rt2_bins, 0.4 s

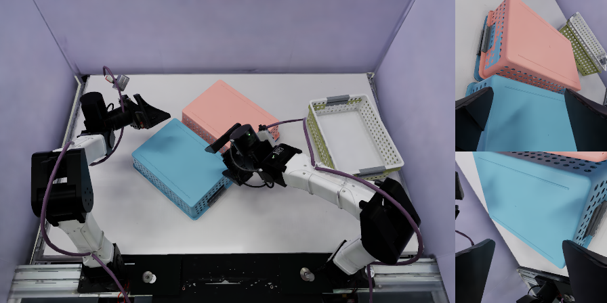R 288 20 162, 56 43 -71, -48 -53 -70, 84. L 450 200 168, 60 -79 -15, -53 -53 66, 85. Camera -156 8 963, 51 -1 -86, -2 -100 1

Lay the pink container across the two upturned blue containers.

0 144 112 139 111 106 105 6 160 97 133 138 139 114 0
